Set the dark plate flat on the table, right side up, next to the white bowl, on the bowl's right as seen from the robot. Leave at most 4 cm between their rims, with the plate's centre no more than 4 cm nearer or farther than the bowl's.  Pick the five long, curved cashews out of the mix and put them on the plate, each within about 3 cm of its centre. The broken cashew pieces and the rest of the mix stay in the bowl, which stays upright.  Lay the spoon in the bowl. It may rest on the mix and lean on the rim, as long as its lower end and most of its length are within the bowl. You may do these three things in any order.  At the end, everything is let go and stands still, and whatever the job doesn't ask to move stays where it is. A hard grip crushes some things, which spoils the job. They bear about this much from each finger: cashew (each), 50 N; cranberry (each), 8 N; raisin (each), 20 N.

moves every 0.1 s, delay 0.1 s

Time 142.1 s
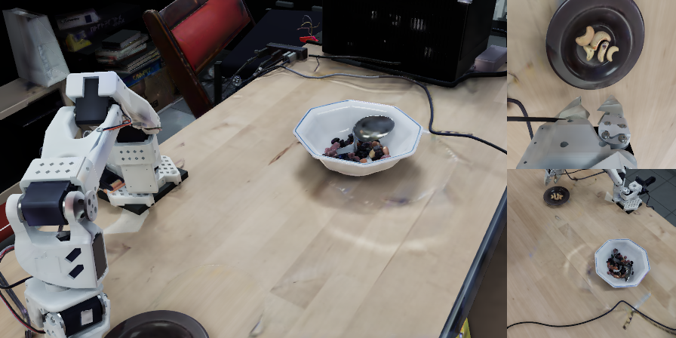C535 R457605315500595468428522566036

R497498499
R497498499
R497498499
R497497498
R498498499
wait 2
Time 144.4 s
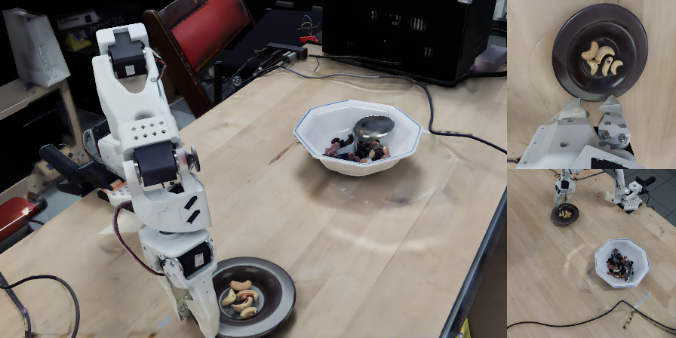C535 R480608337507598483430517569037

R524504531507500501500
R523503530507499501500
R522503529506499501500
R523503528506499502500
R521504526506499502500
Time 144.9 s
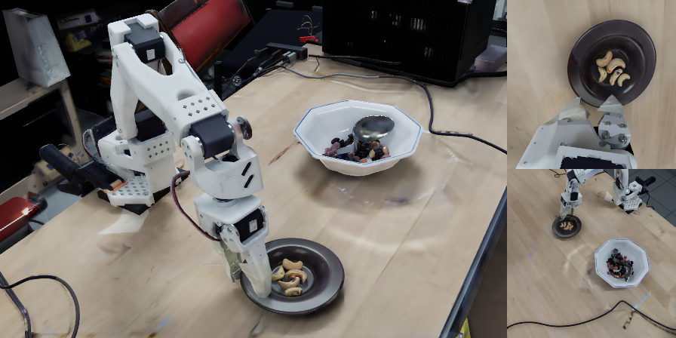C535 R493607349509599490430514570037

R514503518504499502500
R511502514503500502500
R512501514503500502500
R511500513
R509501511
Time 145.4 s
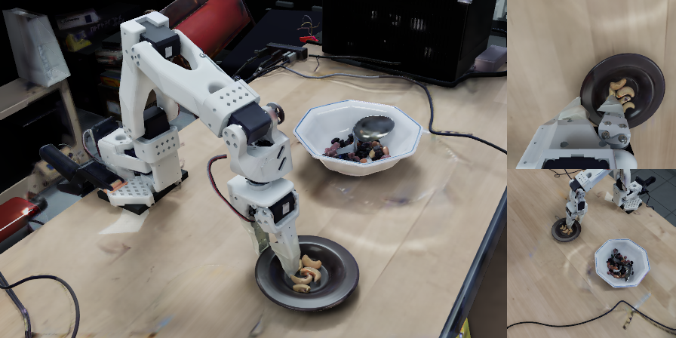C535 R500608357507600495429508570037

R505501507
R504501507
R505501508502500502500
R506501509
R506502508
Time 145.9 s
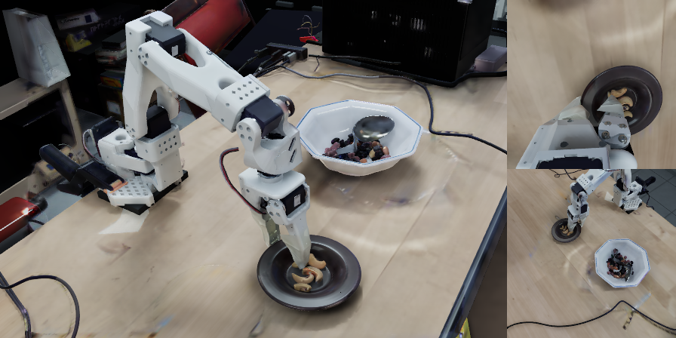C535 R503608360506600496429507570037

R505502509
R504502507
R502502506
R500502505
R500502504
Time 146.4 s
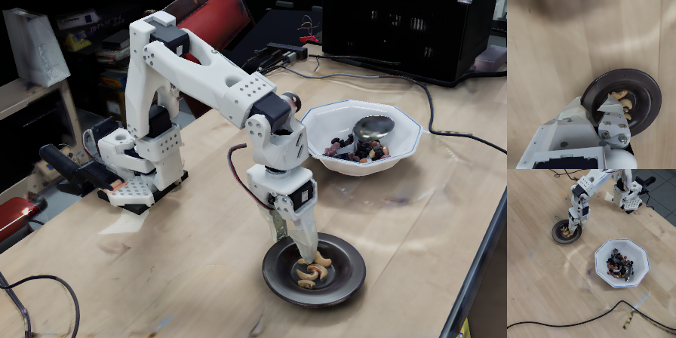C535 R504608361507600496429507570037

R500502504
R500502504
R499501503
R499501502
R499501502
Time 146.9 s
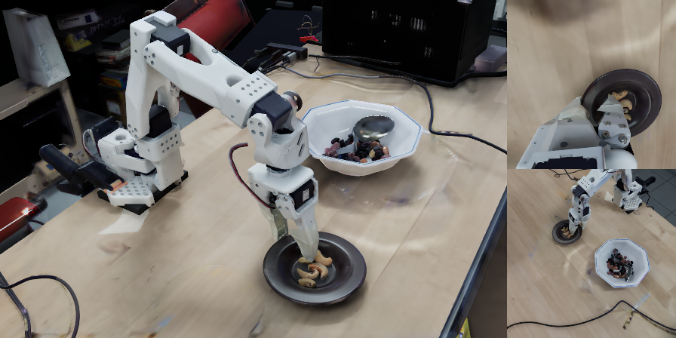C535 R505608361506600497429507570037

hold
hold
R499489498
R499477496499500499500
R500481482497493497500
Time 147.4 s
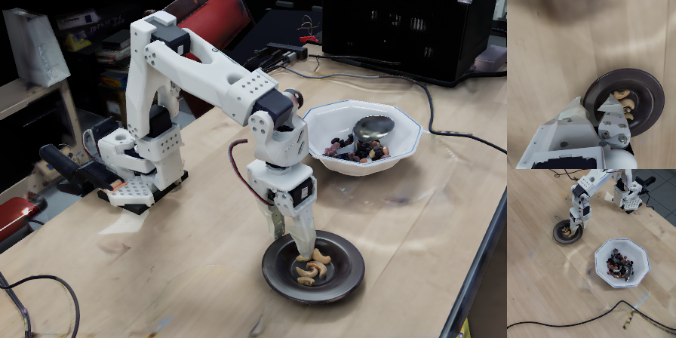C535 R504607362503600500429502570037

R500489469495486496500
R497496462495484498500
R498497461494483498500
R498497463493484497500
R498497468493486498500
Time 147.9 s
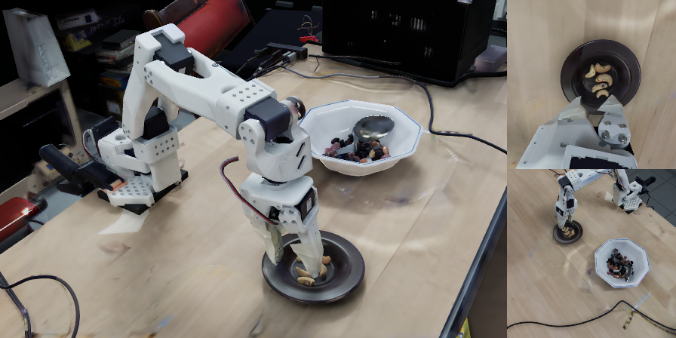C535 R504604348507600495412508547037

R498497473495489499500
R499496484496495499500
R499500488497497499500
R498504487498496500500
R497504487498496500500
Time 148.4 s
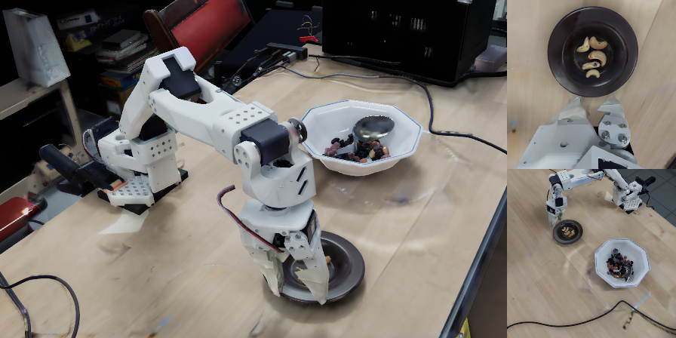C535 R504605340508599492406510533037

R498501488498497499500
R498503492
R498503493
R499503494499500499500
R498506494
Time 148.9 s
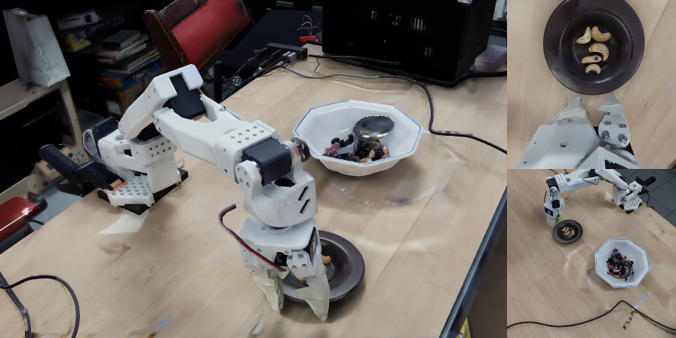C535 R504609338506600494405508529037

R499501494
R498498495
R498497494
R499496494
R499497494
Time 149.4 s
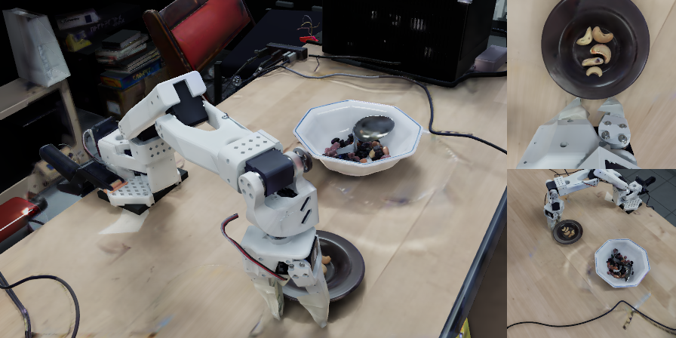C535 R504610338506600494405507529037

R498497495
R499498496
R500498497
hold
hold
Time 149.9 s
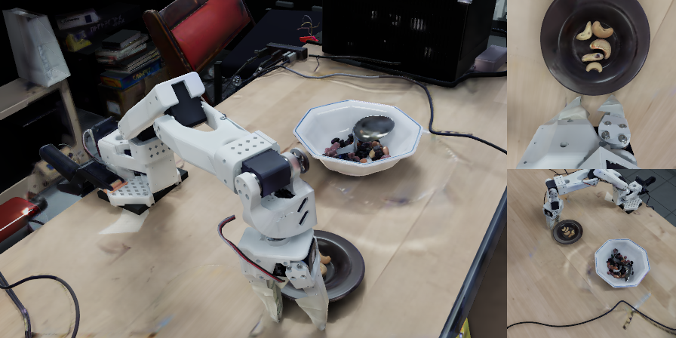C535 R503609337507599492405509529037

hold
hold
R501501506502501501500
R502501513504503502500
R504502519504502502500
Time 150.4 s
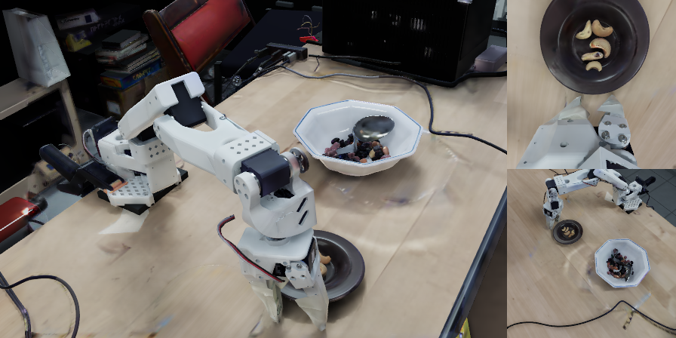C535 R503610337506600493405508531037

R508500522503501501500
R508501522
R508501523502499501500
R508501523502500501500
R508501522502500501500
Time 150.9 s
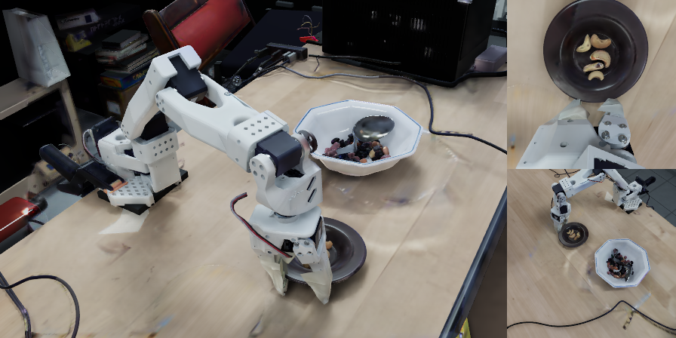C535 R506610348504600497406505533037

R505501514
R505501512
R505500513501501501500
R505500515
R504500511
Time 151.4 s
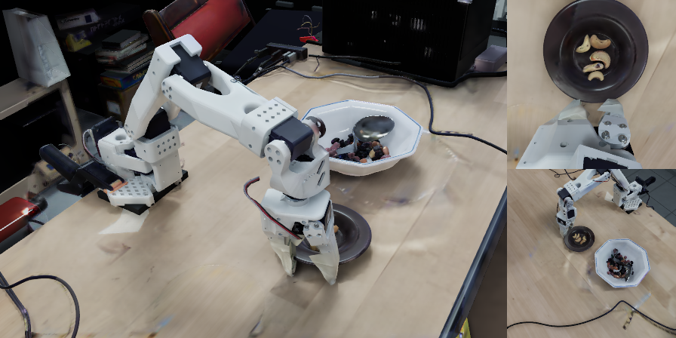C535 R508610353503600499406503533037

R504501510
R504501510501500501500
R504500511
R503500510
R502500508
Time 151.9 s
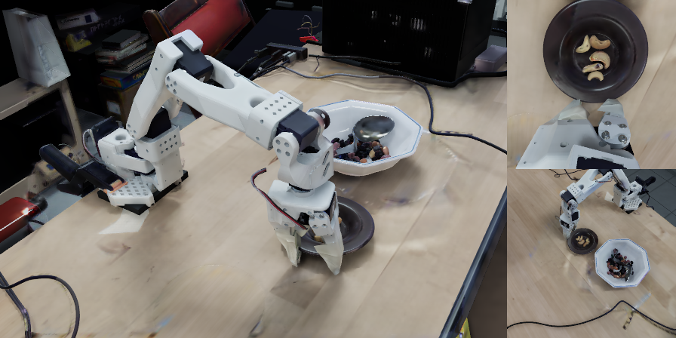C535 R509610356502600499406503533037

R501500506
R501501504
R501501504
R502500504
R502500504
R501500502
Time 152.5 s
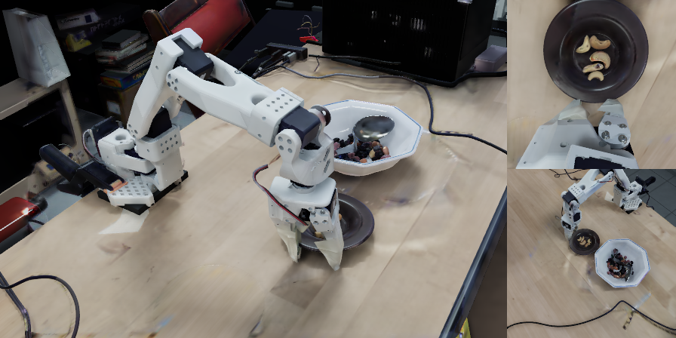C535 R510610358502600500406502533037

hold
hold
R496491492
R492482483
R492470487498500498500
R492463496497500497500
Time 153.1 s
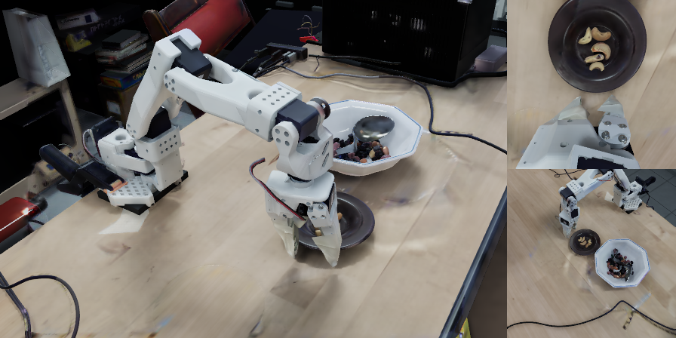C535 R508605356501600500406501533037

R494469499498499497500
R496479498
R498489498
R499495497
R498498497
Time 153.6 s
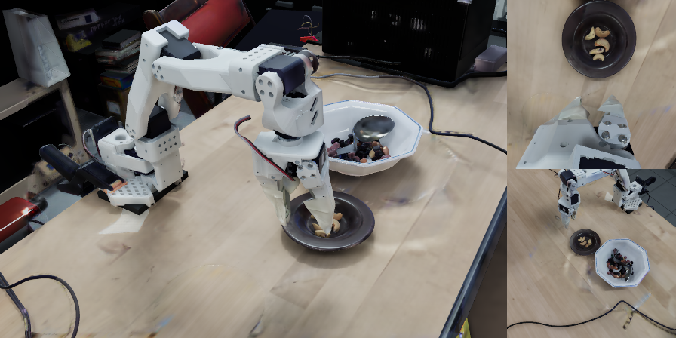C535 R507595356504600498405504532037

R498498497
R498498497
R498498497
R499498498
hold
hold
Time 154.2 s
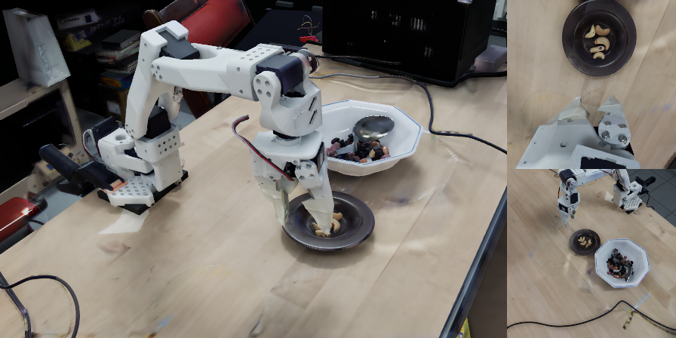C535 R506594355504600498405504532037

hold
hold
hold
hold
hold
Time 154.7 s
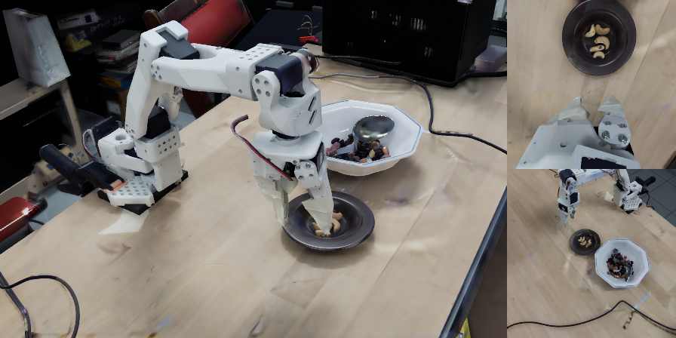C535 R506594355504600498405504532037

hold
hold
hold
hold
hold
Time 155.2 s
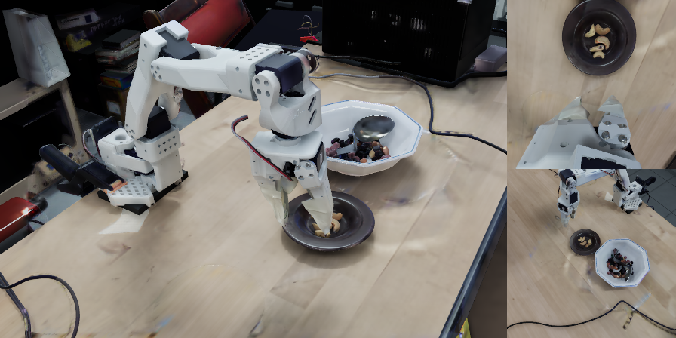C535 R506594355504600498405504532037

hold
hold
hold
hold
hold
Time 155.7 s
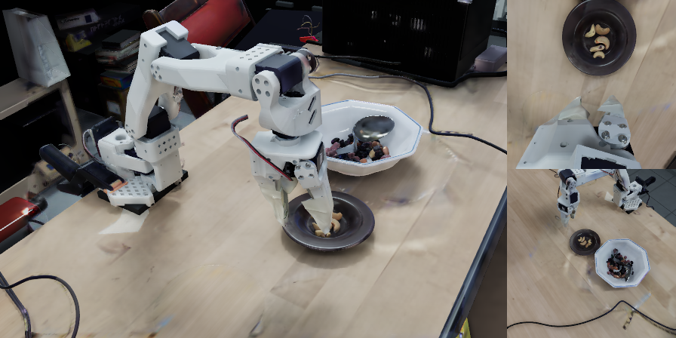C535 R506594355504600498405504532037

done
